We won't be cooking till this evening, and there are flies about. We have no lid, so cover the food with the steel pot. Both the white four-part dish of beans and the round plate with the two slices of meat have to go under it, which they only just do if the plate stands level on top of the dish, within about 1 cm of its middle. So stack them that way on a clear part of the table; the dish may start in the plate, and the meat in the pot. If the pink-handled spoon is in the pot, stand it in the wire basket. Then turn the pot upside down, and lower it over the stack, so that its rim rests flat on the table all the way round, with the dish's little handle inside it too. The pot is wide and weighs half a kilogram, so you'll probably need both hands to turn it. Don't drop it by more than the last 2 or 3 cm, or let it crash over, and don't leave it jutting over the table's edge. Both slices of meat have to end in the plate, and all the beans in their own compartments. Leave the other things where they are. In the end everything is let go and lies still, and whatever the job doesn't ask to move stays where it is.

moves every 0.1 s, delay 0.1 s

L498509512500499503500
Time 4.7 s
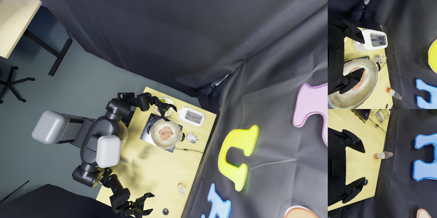C581 R483803110579560488487497401092e381795168 L522802281566559453441501419093e408792315

L496518524500498506500
L497515523500498505500
L497514523500497506488
L496517527500496509488
L496520531500496510489
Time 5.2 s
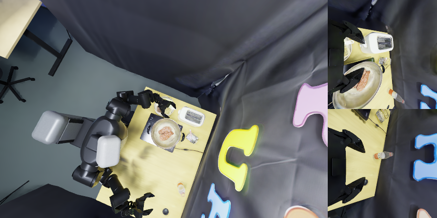C581 R483803110579560488487497401092e381795168 L519811292560566455445494417085e408791319

L496518531500496510479
L496518533500496511483
L497516532500496510487
L497515534500496509478
L496515534500496510482
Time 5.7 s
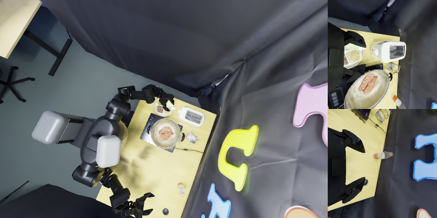C581 R483803110579560488487497401092e381795168 L517820307550575457452484414062e413787327

L496515534500496510487
L496514534500496510479
L495515535500495511483
L496514534500496510487
L496518531500496510479
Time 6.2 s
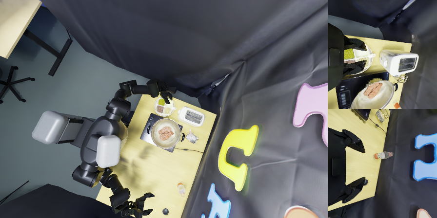C581 R483803110579560488487497401092e381795168 L514827323538583460462475411033e418782336

L495521529500496510482
L495520524499497510487
L497513515499498506495
L499513507500499504500
L498515502500499503500
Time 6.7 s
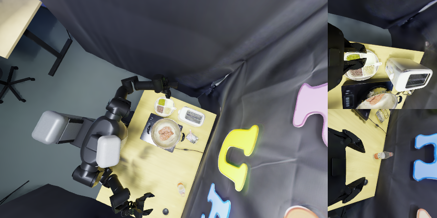C581 R483803110579560488487497401092e381795168 L512836334529588461470470409017e422778341

L498515501500499503500
L499513501
L499511501500500502500
L499509501
L500506501500499501500
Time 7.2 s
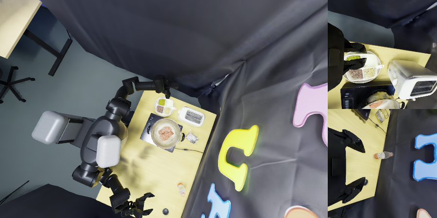C581 R483803110579560488487497401092e381795168 L511842335525589461472468409017e424779340

L500505500
L499506500500500502500
L499507501
L500505501
L500503499
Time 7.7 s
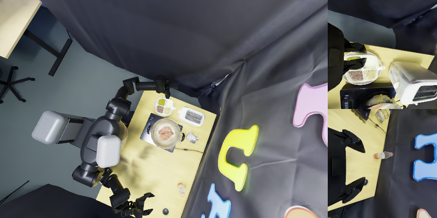C581 R483803110579560488487497401092e381795168 L511845335524589461474468409017e424779339

L501501499
hold
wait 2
L497508496500497498500
L494517493499495497500
L494518491498497498500
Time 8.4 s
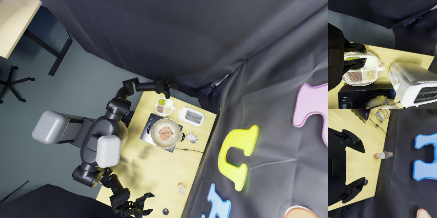C581 R483803110579560488487497401092e381795168 L509848333527589462476468408017e423781337

L498515494
L500511497
L499510496
L499507499500499500484
L498505500501499500484
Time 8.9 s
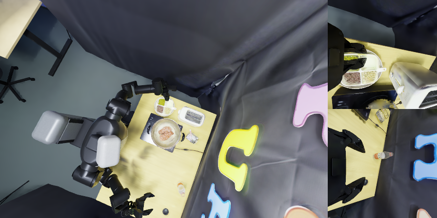C581 R483803110579560488487497401092e381795168 L510853332529588462476468408010e420784333

L496504499500499501491
L496503499499500501494
L496503499499500501494
L496503500500499501494
L496498499496499502494
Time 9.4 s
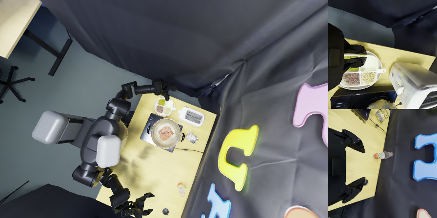C581 R483803110579560488487497401092e381795168 L510853332529588462476468408007e421784333

L496494499493500504494
L498489500488500505494
L500485502486500505495
L501483502484500506500
L502483501484500506500
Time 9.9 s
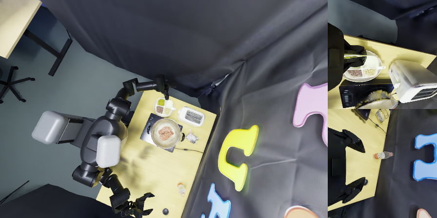C581 R483803110579560488487497401092e381795168 L508848331522580444479447418003e425780338

L502490502491500503500
L501497501
L500498498
L501498498
L501498498
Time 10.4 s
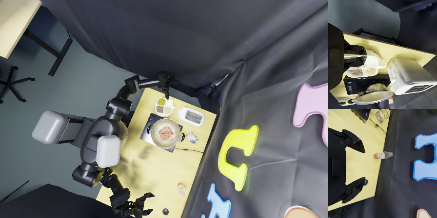C581 R483803110579560488487497401092e381795168 L509846331520576438481441422003e429777342

L501498499
L501498499
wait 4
L499485499500502500498
L498470499500504500498
L497458498501511499498
L496453496501516500498
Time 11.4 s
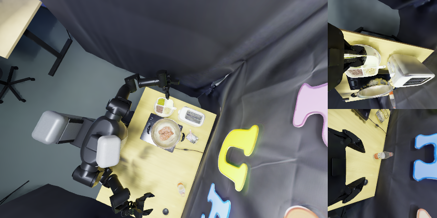C581 R483803110579560488487497401092e381795168 L508835330515575435475440424003e430772346

L494454488502518500498
L493458482502519500498
L491466471501518500498e512466519
L492471466501517500498e515469515
L493482468502510500498
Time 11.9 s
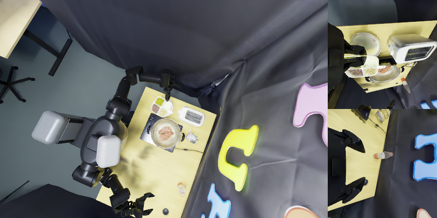C581 R483803110579560488487497401092e381795168 L505814317495575434452440436003e435759354

L495491466501504500498
L495496469
L496497468
L496499466e511479508
L499498479e509479508
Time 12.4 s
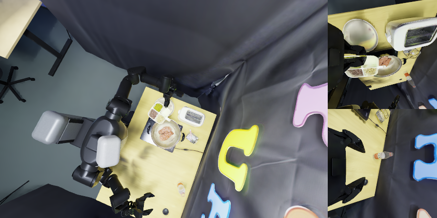C581 R483803110579560488487497401092e381795168 L503812301491575434450440438003e439756355

L498497477e510483505
L498498473
L497500470
L495501466
L495501466e512500496
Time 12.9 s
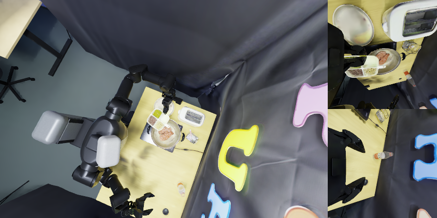C581 R483803110579560488487497401092e381795168 L500811286492576435450441437003e443752356

L495501466e512494499
L496502475
L494503474
L493502468e513477504
L491502467e515473504
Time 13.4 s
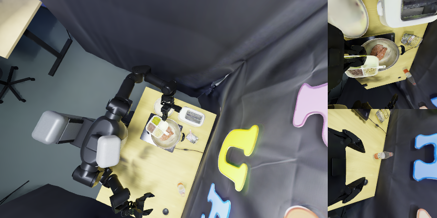C581 R483803110579560488487497401092e381795168 L499810269493574433450440438003e449748355

L489505471
L488505468
L489502466500501501498
L493502481
L493502480
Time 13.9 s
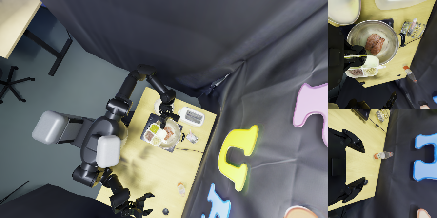C581 R483803110579560488487497401092e381795168 L494811254491575434450439438003e456741355

L494502471
L490499461
L493499475
L493498475
L494500470
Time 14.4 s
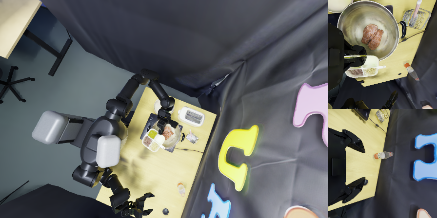C581 R483803110579560488487497401092e381795168 L492812242492576435450441437003e460750349

L489499460
L493499474
L493498475
L494500470
L489498461
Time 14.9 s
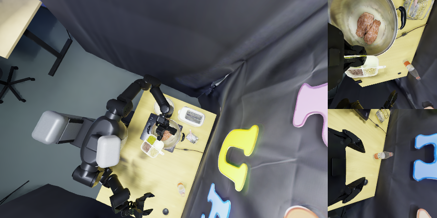C581 R483803110579560488487497401092e381795168 L488812227492576435450441437003e463760341

L492499475
L493499475
L493500470
L489498461
L493499475
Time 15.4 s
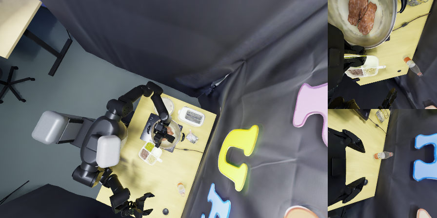C581 R483803110579560488487497401092e381795168 L484811212492575435450440437003e466768329

L493499476
L494501470
L489499462
L493499476
L493500476
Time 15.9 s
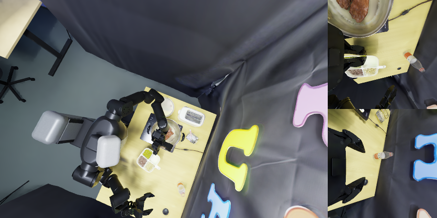C581 R483803110579560488487497401092e381795168 L480811199491575434450440438003e468775317

L494502470
L488500462
L493500476
L493504477
L494509471
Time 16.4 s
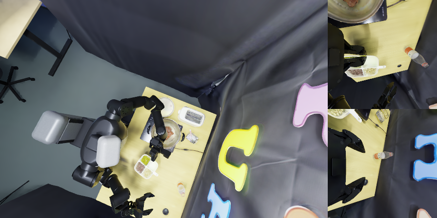C581 R483803110579560488487497401092e381795168 L478812186492575435450440437003e469779305

L488509465
L490515468
L492522472
L491526474
L492529479
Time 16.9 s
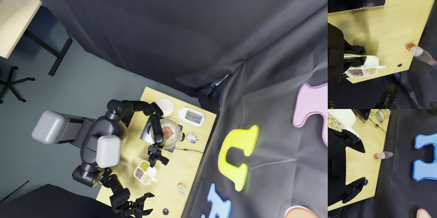C581 R483803110579560488487497401092e381795168 L474821171492575434450440438003e467782293

L493533484
L495536487
L495522492
L496522495500500502498
L498529493
